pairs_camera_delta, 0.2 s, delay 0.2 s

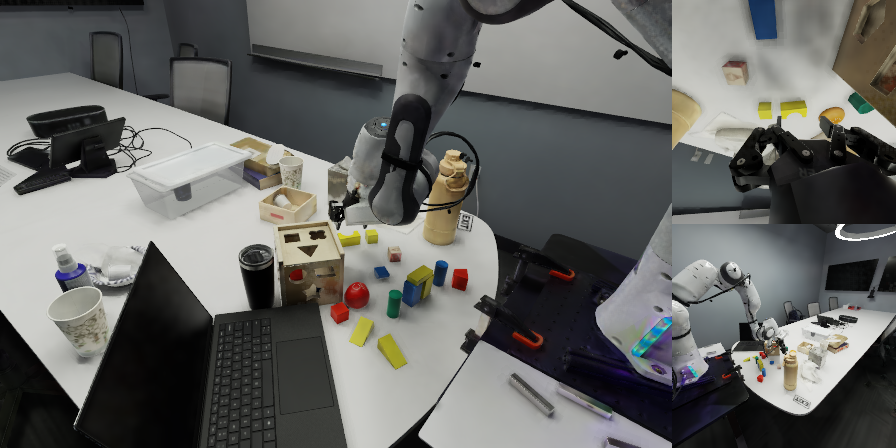R 40 4 980, -15 56 82, -98 5 -21, 70. Camera 609, 2 -84 -54

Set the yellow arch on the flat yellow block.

position x=+3 y=+13 z=+21 rotation rx=+1.6 ry=-2.9 rz=-4.3 grip=+1
